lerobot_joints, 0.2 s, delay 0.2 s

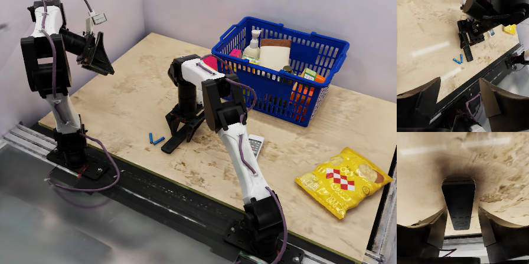R joints 53 146 132 -77 1 58, 257 86 13, -3 -3 -100, -9 -100 3, 57. L joints 42 72 69 -92 58 56, 200 309 229, 53 -66 -53, -38 -74 55, 69. Camera -598 -443 950, 65 35 -68, 48 -88 0
{"right_j1.pos": 53.4, "right_j2.pos": 146.5, "right_j3.pos": 131.8, "right_j4.pos": -76.7, "right_j5.pos": 0.6, "right_j6.pos": 58.2, "right_grip.pos": 64, "left_j1.pos": 41.6, "left_j2.pos": 71.5, "left_j3.pos": 69.0, "left_j4.pos": -92.0, "left_j5.pos": 58.0, "left_j6.pos": 55.6, "left_grip.pos": 78}

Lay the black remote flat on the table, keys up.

{"right_j1.pos": 53.5, "right_j2.pos": 145.2, "right_j3.pos": 134.6, "right_j4.pos": -79.8, "right_j5.pos": 0.7, "right_j6.pos": 58.2, "right_grip.pos": 67, "left_j1.pos": 41.6, "left_j2.pos": 71.5, "left_j3.pos": 69.0, "left_j4.pos": -92.0, "left_j5.pos": 58.0, "left_j6.pos": 55.6, "left_grip.pos": 79}
